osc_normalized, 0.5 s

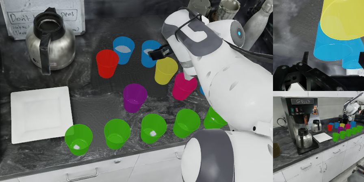R 782 -191 102, 55 28 -78, -45 89 0, 88. Camera 178 164 854, 49 -26 -83, -24 -96 15

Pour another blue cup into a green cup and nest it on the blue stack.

[0.079, 0.049, -0.091, 0.000, 0.000, 0.000, -1.00]
